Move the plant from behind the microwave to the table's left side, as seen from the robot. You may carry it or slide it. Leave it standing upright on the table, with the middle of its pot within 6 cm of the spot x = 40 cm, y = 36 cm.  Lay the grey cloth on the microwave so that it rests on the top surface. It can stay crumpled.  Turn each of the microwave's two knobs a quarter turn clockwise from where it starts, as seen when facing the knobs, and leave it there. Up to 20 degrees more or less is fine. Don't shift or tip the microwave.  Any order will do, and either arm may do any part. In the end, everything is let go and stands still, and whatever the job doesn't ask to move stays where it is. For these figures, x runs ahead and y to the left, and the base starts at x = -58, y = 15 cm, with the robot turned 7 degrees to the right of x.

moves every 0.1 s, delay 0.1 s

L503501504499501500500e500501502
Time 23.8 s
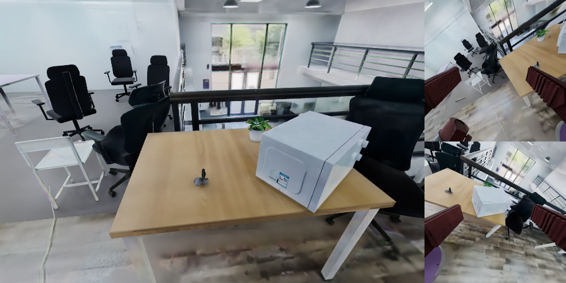C530 R621512289499540592589458519092e686544225 L406501319498537593587547484092e346522292 E500530

L510503512498503499500e502504505
L520508526495505498500e504510511
L530513540492507496500e507515517
L538520552490509495500e508521522
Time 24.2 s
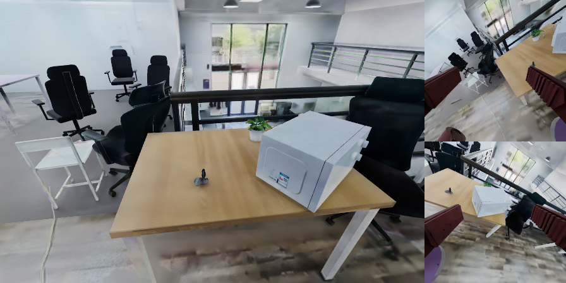C530 R621512289499540592589459519092e686544225 L412504327504542591587543476092e347525295 E500530

L544529562489510494500e510527525
L548538571488510493500e512533527
L551548577488510493500e513538527
L551559581488510492500e514544526
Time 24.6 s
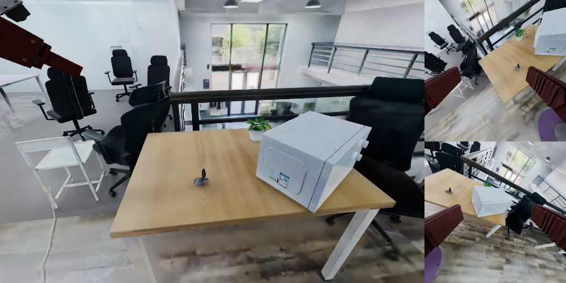C530 R621512289499540592589459519092e686544225 L432517355521555581585530457092e351538305 E500530

L550571582489509492500e515550524
L547583580490507492500e516554521
L544594575491506493500e516556517
L540602567493506494500e515557512
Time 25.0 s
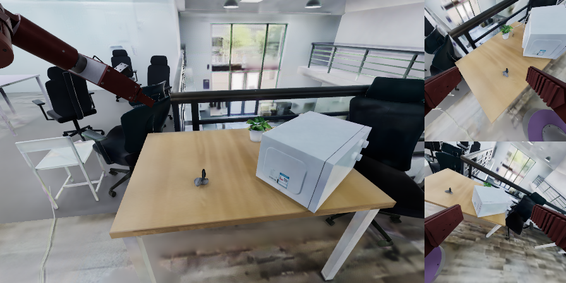C530 R621512289499540592589459519092e686544225 L452548389537562569581513444092e358558315 E500530

L536608556494505495500e515558507
L532609544495504496500e514556502
L528606532496504497500e513552498
L524598521497504497500e511547495
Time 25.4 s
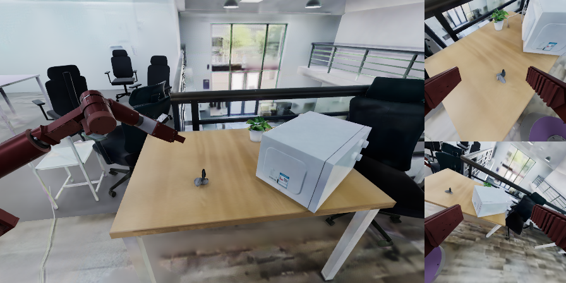C530 R621512289499540592589459519092e686544225 L467593411546564561577504437092e364581317 E500530

L519586512498504498500e510540493
L515571505499503499500e508532493
L511551502e506523494
L506528500500501500500e504513497
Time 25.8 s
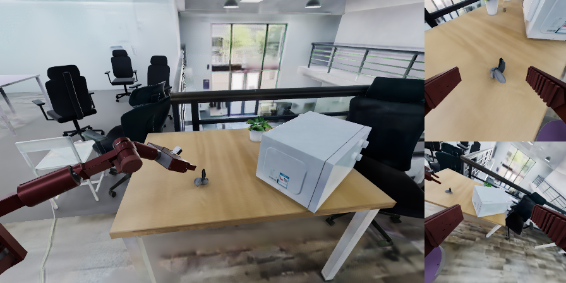C530 R621512289499540592589459519092e686544225 L475627415551565557574500433092e368597315 E500530

L502509500e501504499
hold
L500497502
L500497502
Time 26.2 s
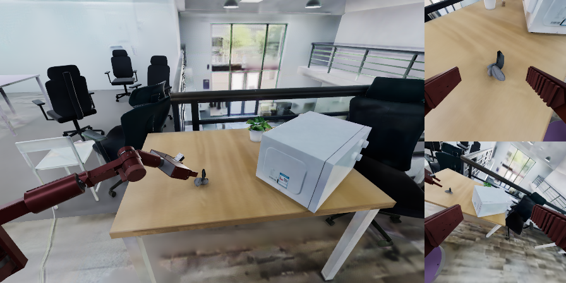C530 R621512289499540592589459519092e686544225 L476633415551565556574500432092e368600314 E500530

L499496501
L500498500
hold
hold
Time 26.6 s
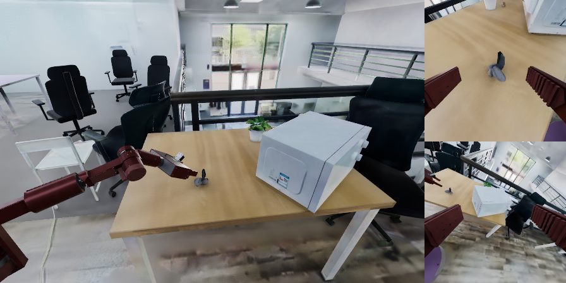C530 R621512289499540592589459519092e686544225 L476632415551565556574500432092e369600314 E500530

hold
L502510503
L506521505
L510539508
L513551510499501499500
L515552512
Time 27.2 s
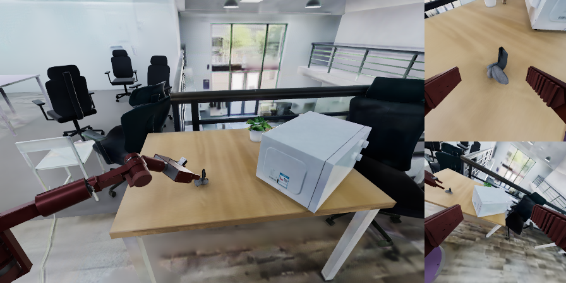C530 R621512289499540592589459519092e686544225 L479643419552564557574500432092e373604314 E500530

L516548513
L515536513
L514525512
L512517511
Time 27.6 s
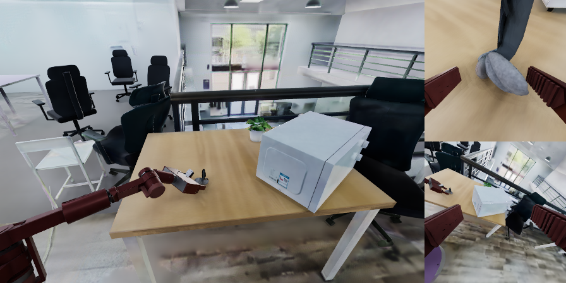C530 R621512289499540592589459519092e686544225 L484661424552565556573499432092e382609315 E500530

L511514510
L507508505500500500460
L502502501500500500460
L500500500500500500460
